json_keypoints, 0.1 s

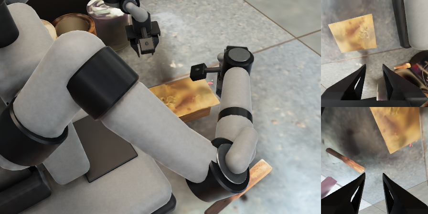R 464 -95 250, 7 2 -100, 67 74 6, 41. L 351 183 259, 0 -10 -99, -93 37 -4, 41. Camera -3 -469 947, 32 51 -80, 84 -54 -1
{"right": {"points": [455.9, -96.8, 369.4, 443.8, -117.3, 247.8, 485.1, -72.0, 251.6]}, "left": {"points": [351.5, 195.1, 378.4, 322.9, 194.0, 257.9, 379.8, 171.2, 260.2]}}

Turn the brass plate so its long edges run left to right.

{"right": {"points": [470.9, -79.7, 341.3, 457.2, -98.5, 219.5, 503.3, -56.8, 223.8]}, "left": {"points": [345.2, 193.7, 343.8, 314.4, 183.8, 224.1, 375.1, 170.1, 225.8]}}
